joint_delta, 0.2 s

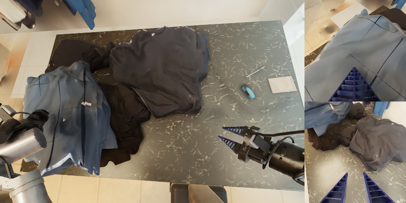R joints 22 -149 -40 -137 -144 -6 -109, 363 19 276, 42 75 -52, 87 -49 0, 35. L joints 72 116 75 -50 95 54 65, 405 777 314, 48 56 -68, 77 -64 1, 0. Camera 296 205 896, 29 13 -95, 4 -99 -13

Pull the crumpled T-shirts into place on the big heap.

R500500500500500500500501 L503495495483496490487500
